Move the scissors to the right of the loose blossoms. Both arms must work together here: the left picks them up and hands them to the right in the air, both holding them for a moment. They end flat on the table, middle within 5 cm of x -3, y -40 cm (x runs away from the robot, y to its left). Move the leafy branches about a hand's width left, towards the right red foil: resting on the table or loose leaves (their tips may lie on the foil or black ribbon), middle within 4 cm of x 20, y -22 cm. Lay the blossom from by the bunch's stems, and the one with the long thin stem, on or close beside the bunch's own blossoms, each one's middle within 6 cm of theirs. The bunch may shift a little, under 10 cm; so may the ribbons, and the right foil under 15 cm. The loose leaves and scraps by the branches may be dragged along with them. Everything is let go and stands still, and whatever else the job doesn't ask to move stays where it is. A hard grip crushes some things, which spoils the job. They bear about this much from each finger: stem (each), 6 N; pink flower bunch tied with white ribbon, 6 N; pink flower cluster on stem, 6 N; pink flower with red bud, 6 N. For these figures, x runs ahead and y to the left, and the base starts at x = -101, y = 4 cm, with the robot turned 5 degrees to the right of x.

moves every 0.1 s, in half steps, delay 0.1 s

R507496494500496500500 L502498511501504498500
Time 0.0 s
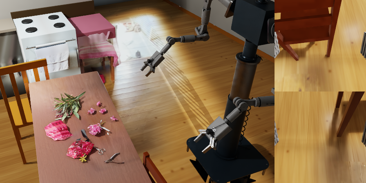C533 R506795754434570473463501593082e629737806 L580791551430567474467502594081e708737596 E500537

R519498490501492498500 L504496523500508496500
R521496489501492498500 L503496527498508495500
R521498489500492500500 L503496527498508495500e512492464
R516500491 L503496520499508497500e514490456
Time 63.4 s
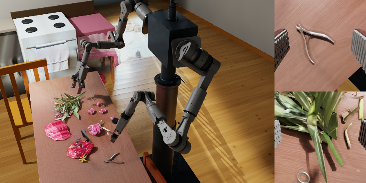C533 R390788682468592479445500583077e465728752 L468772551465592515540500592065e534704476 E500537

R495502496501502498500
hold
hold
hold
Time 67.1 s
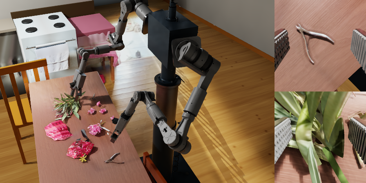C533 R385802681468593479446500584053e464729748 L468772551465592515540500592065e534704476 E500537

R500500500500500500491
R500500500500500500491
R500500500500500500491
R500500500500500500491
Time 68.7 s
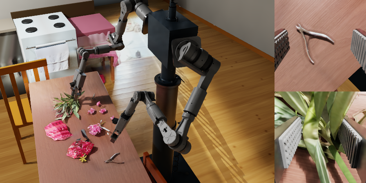C533 R386801681469593479445500584040e464729748 L468772551465592515540500592065e534704476 E500537

R498476499
R500480489
R503482480
R503482475
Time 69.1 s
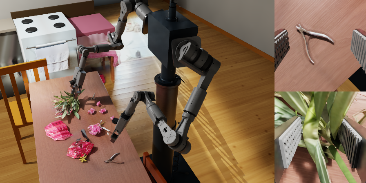C533 R385796679468593480446500584040e462729748 L468772551465592515540500592065e534704476 E500537

R502482477
R504490474
R504498472
R506500472
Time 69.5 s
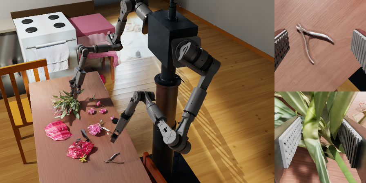C533 R386794674468593479446500584040e461729744 L468772551465592515540500592065e534704476 E500537

R504500472
R504500472
R506498472
R506498472
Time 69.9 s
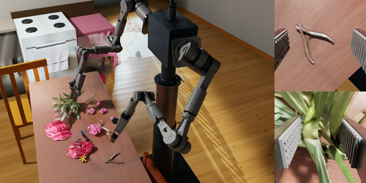C533 R387794668468592479446500584040e461730739 L468772551465592515540500592065e534704476 E500537

R504500472
R505500470
R505498470
R504500472
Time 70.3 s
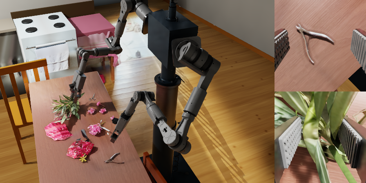C533 R388794662468593479446500584040e461731734 L468772551465592515540500592065e534704476 E500537

R505502476
R505502476
R504500478
R503500480
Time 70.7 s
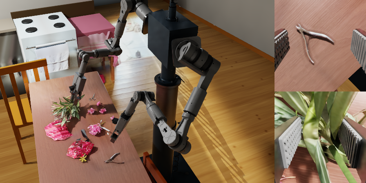C533 R389794657468593479446500584040e460731730 L468772551465592515540500592065e534704476 E500537

R502502484
R502500488
R502504490
R501508492
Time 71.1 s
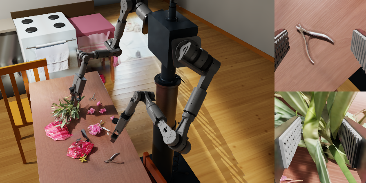C533 R390795655468593479446500584040e461732728 L468772551465592515540500592065e534704476 E500537

R502510494
R502508494
R500506494
R500508494
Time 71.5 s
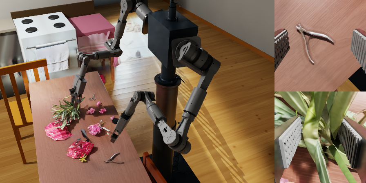C533 R390797653468593479446500584040e461732727 L468772551465592515540500592065e534704476 E500537

R501506496
R501506498
R500506500
R500506500
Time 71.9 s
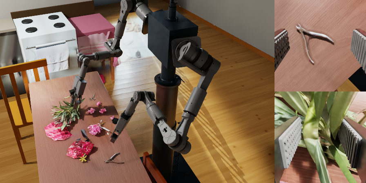C533 R390798652468592479446500584040e461732726 L468772551465592515540500592065e534704476 E500537

R501508498
R500508500
R500508500
R502510501
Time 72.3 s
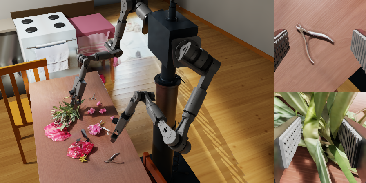C533 R389799652468592479446501584040e462732726 L468772551465592515540500592065e534704476 E500537

R502508501
R500504500502500501532
R500502500500500500532
R501500498500500500524
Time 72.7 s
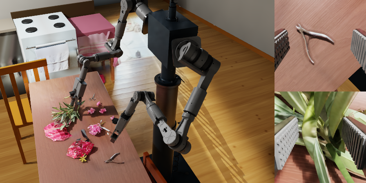C533 R390801652468592479446500584065e462732726 L468772551465592515540500592065e534704476 E500537

R500500500500500500506
hold
hold
hold
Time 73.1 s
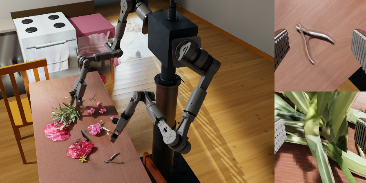C533 R390801652468593479446500584070e462732726 L468772551465592515540500592065e534704476 E500537

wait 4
R503488503
R505476504
R507474505
R507474505
R505476504
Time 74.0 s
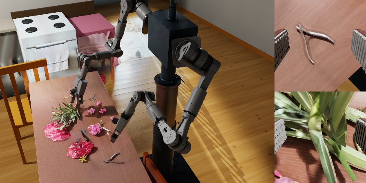C533 R392796653468593479446500584070e462732727 L468772551465592515540500592065e534704476 E500537

R505476504
R507476505
R509474505
R509474505
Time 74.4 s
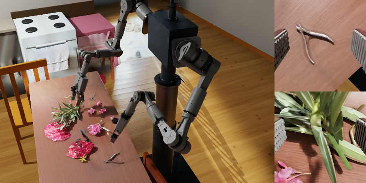C533 R394790654468593479446500584070e462732728 L468772551465592515540500592065e534704476 E500537

R507474505
R505482504
R510486508
R517486511
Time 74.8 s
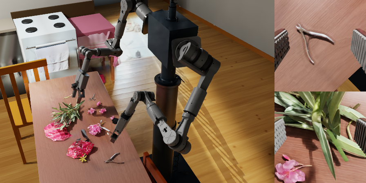C533 R395786655468592479446500584070e462732729 L468772551465592515540500592065e534704476 E500537

R519486512
R518486513
R518486513
R520486514e498496523
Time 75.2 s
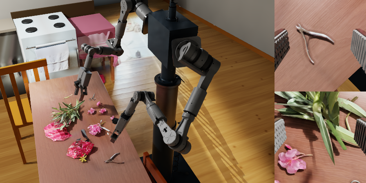C533 R400783658468592479446500584070e463732732 L468772551465592515540500592065e534704476 E500537

R515490510e492494521
R516496504
R524500498503500499500
R529502498
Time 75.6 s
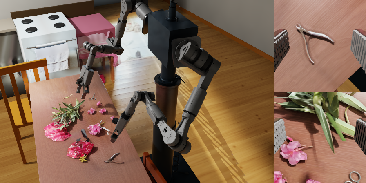C533 R403782659468593480446500584070e463732735 L468772551465592515540500592065e534704476 E500537

R527500497501500498500
R529500498e498498506
R529500498501500496500e495496507
R529500498
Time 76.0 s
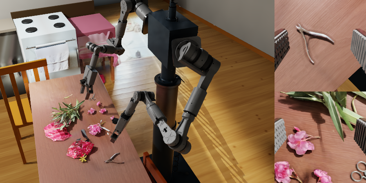C533 R411782659471594481446500584070e465732735 L468772551465592515540500592065e534704476 E500537

R518500498
R517502494501500496495
R522504487504502495495
R523506483e489496489
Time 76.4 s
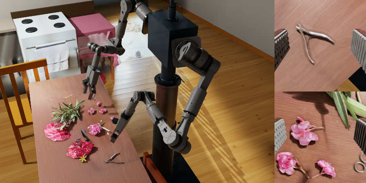C533 R414782658472594483447500585066e465732734 L468772551465592515540500592065e534704476 E500537

R525506484501500496500e485496494
R521504489504498495500
R521504484502500494500
R523504485502502494500
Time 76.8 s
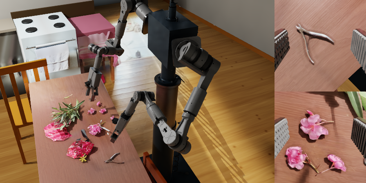C533 R419783655475596484447500585065e463732730 L468772551465592515540500592065e534704476 E500537

R521504489
R520504486501500496500e490496492
R523506485e485494488
R522506483503498497500
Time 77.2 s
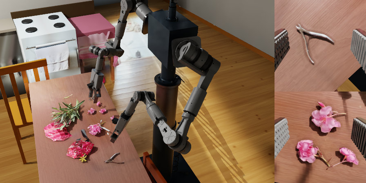C533 R424784651478596486447501585065e463732727 L468772551465592515540500592065e534704476 E500537

R523506483504500495500
R522504483502500494500
R523504485
R523506485501500496500
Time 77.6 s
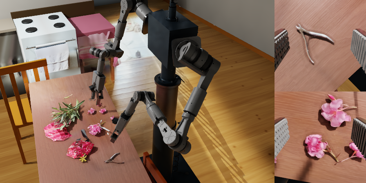C533 R429786649481597488447500585065e463732723 L468772551465592515540500592065e534704476 E500537

R520506486e486494486
R518504486503502497495e482492487
R520504486504500495495
R521504484501500496494
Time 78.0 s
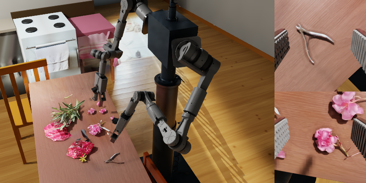C533 R433787646484598490448500585061e462732720 L468772551465592515540500592065e534704476 E500537

R523506483501500496500
R523506483504500495500
R523504485e485492484
R523504483501500496500e483492489
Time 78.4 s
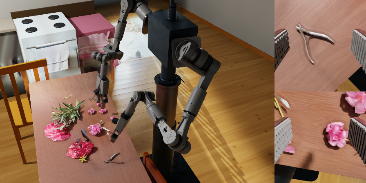C533 R439788642487599492448500586060e463732715 L468772551465592515540500592065e534704476 E500537

R518506487
R518506487501500496500
R521508489
R522508487501500496500e490494488
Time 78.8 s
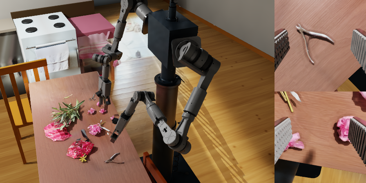C533 R443790640490599493448500585060e461731713 L468772551465592515540500592065e534704476 E500537

R524508488503500497500e483492487
R519508490503500499500
R519506488501500496500
R519506490
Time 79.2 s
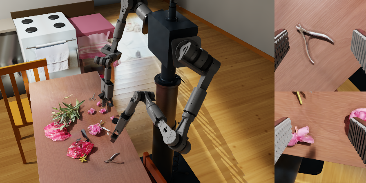C533 R448792637492600495448500585060e460730710 L468772551465592515540500592065e534704476 E500537

R514506490e488494491
R514506492501502498500e483492494
R508504497
R510504497
